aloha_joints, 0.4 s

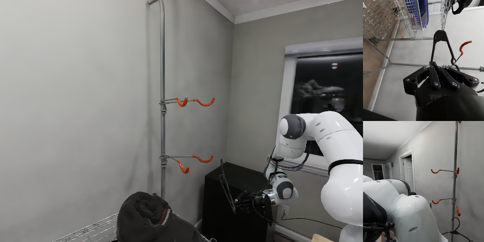R joints -46 50 -4 -116 85 99 -72, 497 -207 -84, 70 68 -21, 18 12 98, 6. Camera 69 654 537, 70 -70 -16, -71 -71 2
[-0.811, 0.868, -0.063, -2.018, 1.482, 1.733, -1.262, 0.07]

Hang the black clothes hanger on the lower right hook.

[-0.837, 0.898, -0.034, -1.955, 1.524, 1.691, -1.301, 0.00]
